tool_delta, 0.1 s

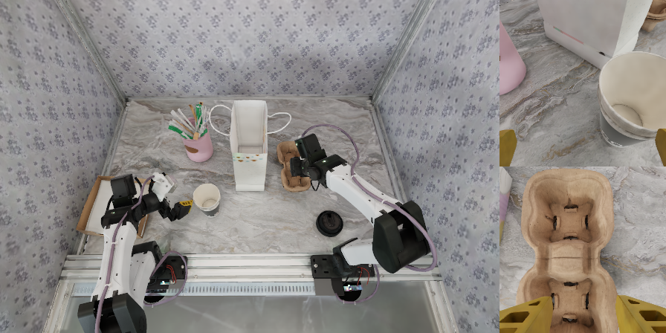R 178 836 486, -4 83 55, 100 -1 9, 43. L -230 811 374, 68 48 56, 64 -1 -77, 93. Camera 952, -1 87 50, 100 1 0

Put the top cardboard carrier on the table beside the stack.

R500500500500500500500 L512524498488503508500
